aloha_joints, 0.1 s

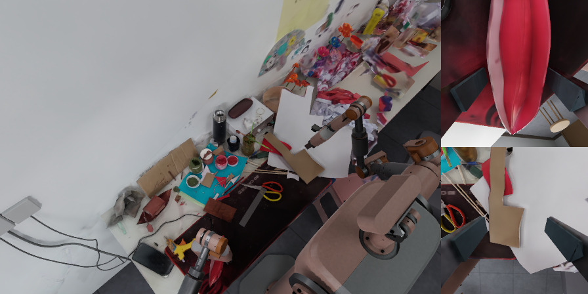R joints 121 -73 -79 -120 21 135 1, 380 -416 173, 30 1 -95, 0 -100 -1, 78. L joints -110 -69 150 -117 -40 106 -16, 313 233 24, -16 -10 -98, -80 -58 19, 78. Camera 106 402 1299, 40 -36 -84, -67 -74 0
[-1.926, -1.211, 2.610, -2.042, -0.705, 1.843, -0.283, 1.00, 2.107, -1.266, -1.386, -2.100, 0.368, 2.358, 0.011, 1.00]

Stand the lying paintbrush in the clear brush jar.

[-1.922, -1.215, 2.608, -2.047, -0.698, 1.850, -0.289, 1.00, 2.107, -1.266, -1.386, -2.100, 0.368, 2.358, 0.011, 1.00]
